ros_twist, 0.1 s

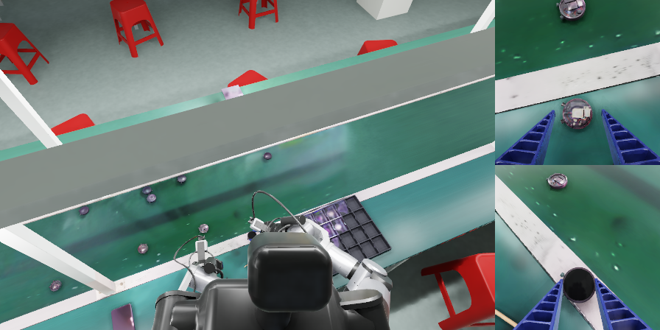R 394 26 31, 27 67 -70, 93 -38 0, 41. L 276 214 36, 50 7 -87, 14 -99 0, 61. Camera -83 49 1292, 56 0 -83, -1 -100 0

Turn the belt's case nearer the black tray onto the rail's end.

right_twist: {linear: {x: 0.004, y: 0.001, z: -0.030}, angular: {x: 0.00, y: 0.00, z: 0.00}}
right_gripper: {position: 0.030}
left_twist: {linear: {x: 0.000, y: 0.000, z: 0.000}, angular: {x: 0.00, y: 0.00, z: 0.00}}
left_gripper: {position: 0.062}
